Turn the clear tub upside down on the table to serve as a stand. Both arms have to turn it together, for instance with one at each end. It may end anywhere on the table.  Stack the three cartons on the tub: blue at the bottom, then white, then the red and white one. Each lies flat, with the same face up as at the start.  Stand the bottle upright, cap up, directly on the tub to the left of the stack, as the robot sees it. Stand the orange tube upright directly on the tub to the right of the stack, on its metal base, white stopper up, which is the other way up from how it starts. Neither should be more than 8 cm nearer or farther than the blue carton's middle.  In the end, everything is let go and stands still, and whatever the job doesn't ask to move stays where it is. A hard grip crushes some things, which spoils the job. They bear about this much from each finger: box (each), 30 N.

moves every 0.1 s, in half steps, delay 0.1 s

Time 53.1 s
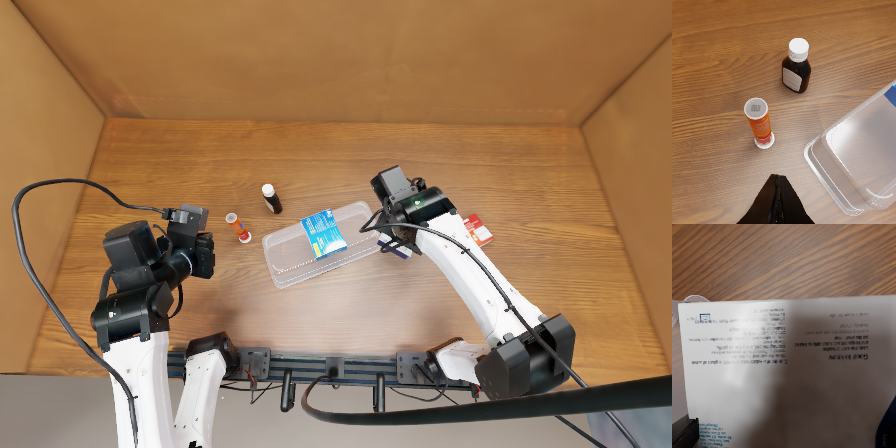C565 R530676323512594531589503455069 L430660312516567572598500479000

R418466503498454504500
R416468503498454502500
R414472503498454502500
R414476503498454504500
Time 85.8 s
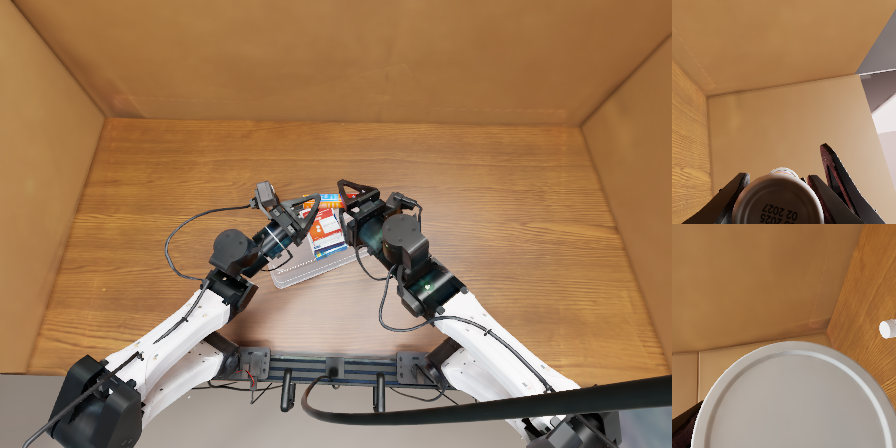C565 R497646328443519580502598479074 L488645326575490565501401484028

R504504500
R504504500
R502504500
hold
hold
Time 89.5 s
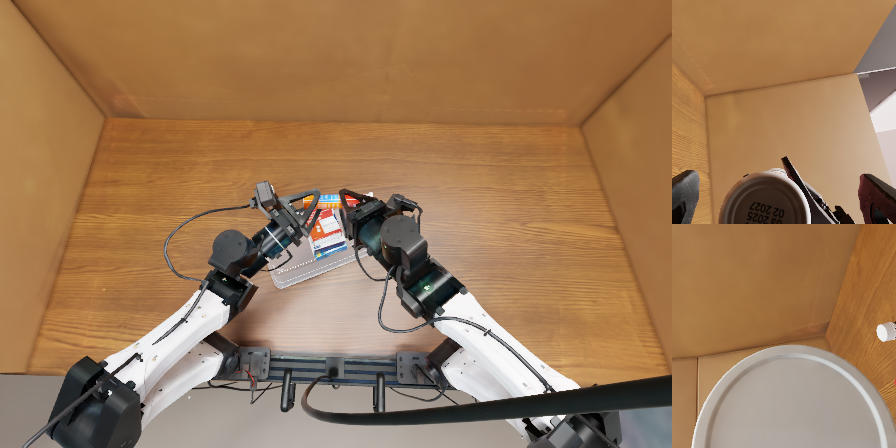C565 R498647328444520581502597478028 L488644325575489565500401483080

L502504502
L500504502
hold
L489484487506500498500
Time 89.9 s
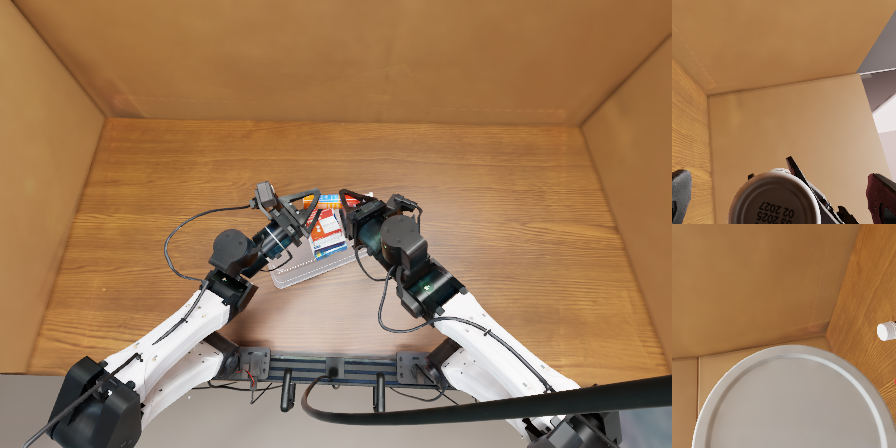C565 R498647328444520581501597477028 L488645325575491565501401485083

L476468473514498493500
L466474466514496493500
L458504466508494496500
R500504500 L452532465504492498500
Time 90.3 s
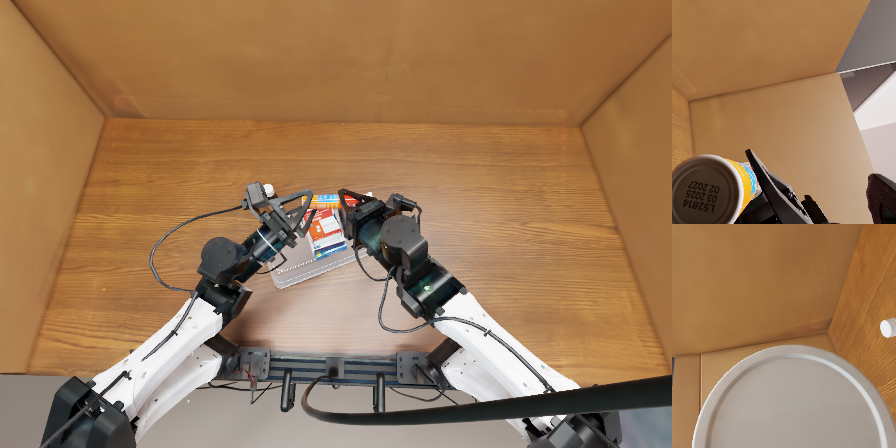C565 R497646328443518580500598478028 L484638321574482565497403476084

R502508502 L448536459506490498500
R504508504 L448546461500488508500
R504506504 L450556467493486520500
R506490506505500482500 L449526475502482528500
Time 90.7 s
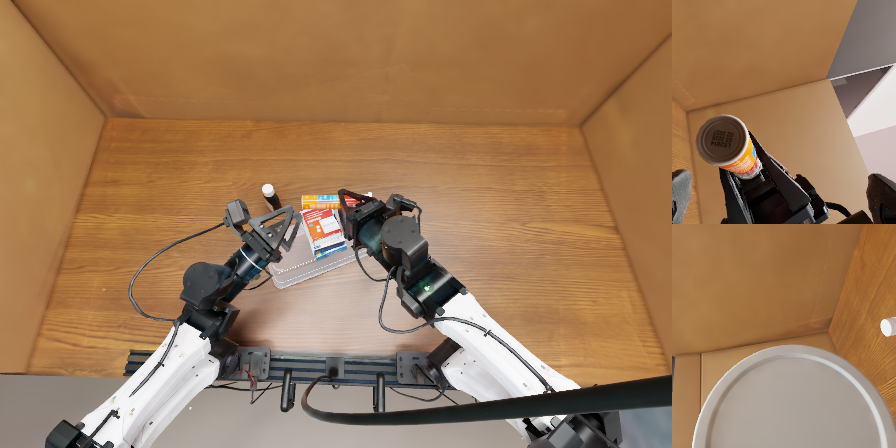C565 R497647328443518580500598478028 L475641314570483569500403476084

R508476508510496467500 L449486477516478531500
R504458508517494475500 L467476488517486525500
R505426516527492474500 L468480498520486529500
R507430516526488466500 L462510508510484537500
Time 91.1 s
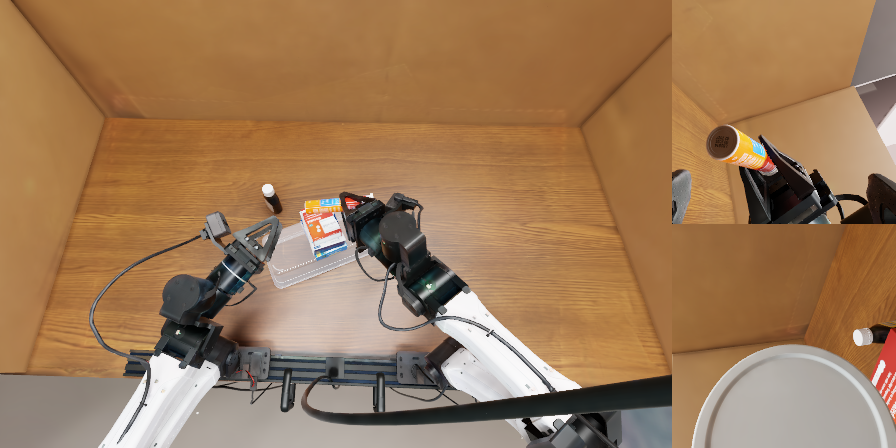C565 R499648328446527579516596478028 L468639311564488576515405472084

R511430521528486458500 L461534522503484546500
R511430521530482456500 L466534530503486548500
R513446523529480454500 L472538538501490550500
R513458523529478454500 L475550546497490552500
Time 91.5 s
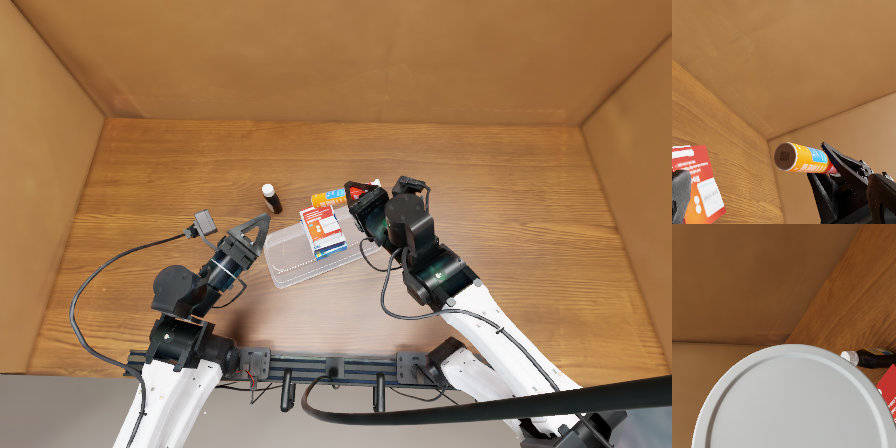C565 R503642331449533579538591487028 L461646316557506582539410479084

R511478521529476452500 L469546550499490554500
R509490520529474452500 L463540550501488554500
R507500516527472452500 L459536552501486556500
R505506514527472452500 L457536553499486556500
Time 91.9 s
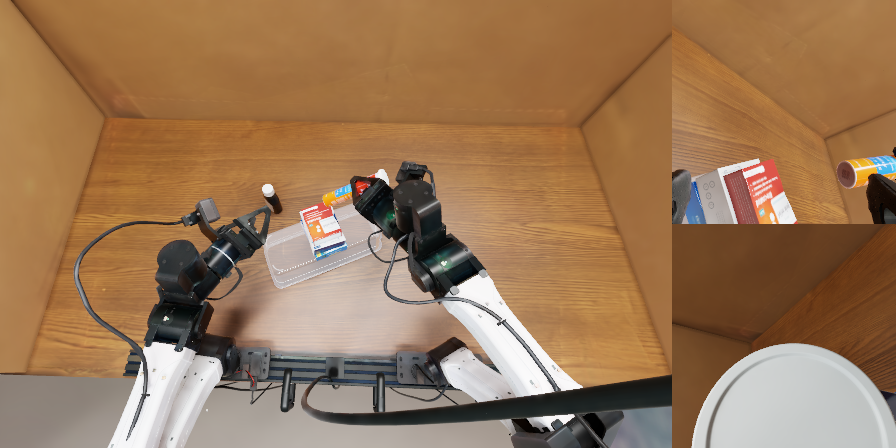C565 R506645335450538578560580500028 L457653323549523584561422486084

R503512512525472452500 L459538554497488556500
R501520510525472450500 L461538552495492556500
R500532508523470451500 L477540549495500556500
R502542506521470451500 L491538547495506556500
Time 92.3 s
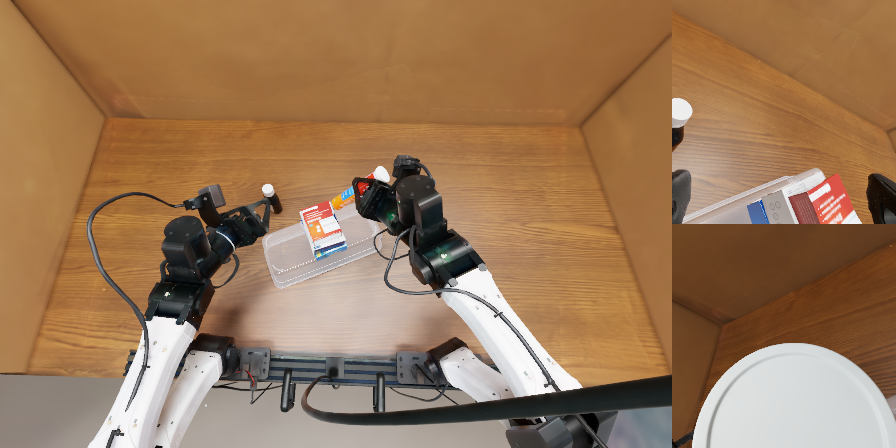C565 R507648336450541577576563516028 L452660331538539584580441491084

R502552504519470451500 L491538547493508556500
R500552504519470451500 L487538547493506556500
R498548506519468451500 L485540549491508555500
R498546506519468453500 L485540547491508555500
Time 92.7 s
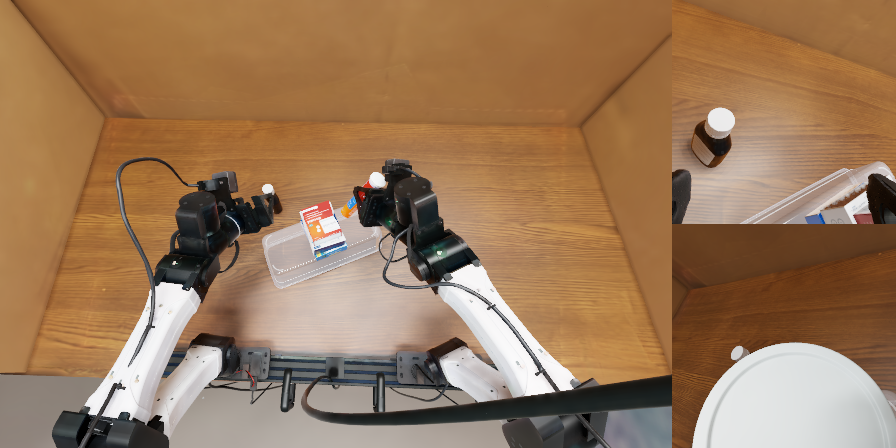C565 R508657337452548573586540531028 L450667339528554579593463492084

R498548504521468455500 L489540547489510553500
R498550504519466455500 L490544545487512553500
R498550504519466455500 L492544544485514551500
R498550504519466455500 L494544544485514551500
